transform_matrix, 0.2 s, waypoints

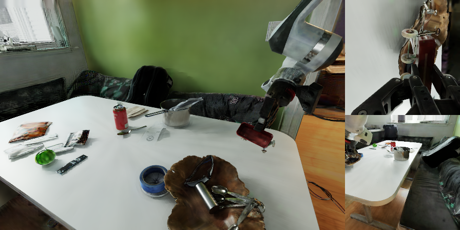R 428 68 161, 0 75 -66, -8 66 75, 23. Camera 242 568 439, 71 -56 -43, -63 -77 -3
matrix: -0.997 -0.079 -0.004 0.428 -0.055 0.657 0.752 0.068 -0.056 0.750 -0.659 0.161; gripper: 0.023

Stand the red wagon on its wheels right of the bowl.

matrix: -0.994 -0.106 0.016 0.443 -0.033 0.447 0.894 0.010 -0.102 0.888 -0.448 0.141; gripper: 0.000
